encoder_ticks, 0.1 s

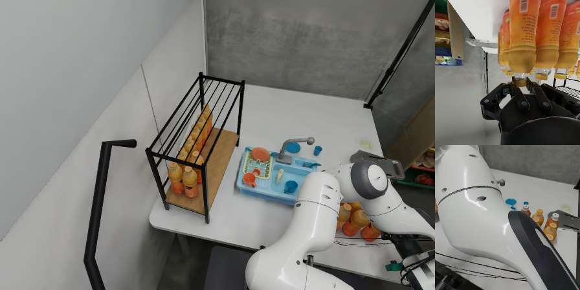R joints -15 78 -62 -123 140 53 -142, 367 -451 209, 97 16 -18, -16 99 -2, 32. Camera -149 173 1152, 65 9 -76, 13 -99 0
1883,2937,1341,648,3645,2651,438,32

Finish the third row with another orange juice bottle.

1877,2936,1363,655,3662,2672,447,0
